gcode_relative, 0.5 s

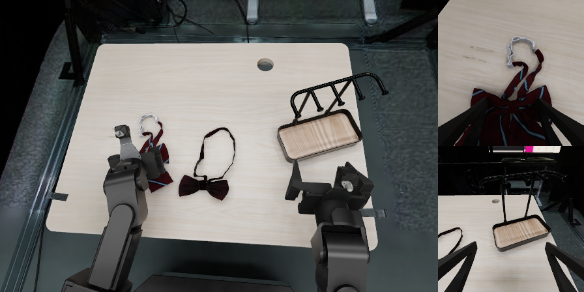R 450 -220 139, 94 2 -33, 1 -100 -2, 99. L 495 199 25, 64 17 -75, 26 -96 0, 73. Camera 268 -65 666, 38 9 -92, 8 -99 -7

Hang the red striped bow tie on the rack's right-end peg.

T2 G91 G1 X5.9 Y0.6 Z8.4 A-0.1 B-1.9 C-0.2 S73.5
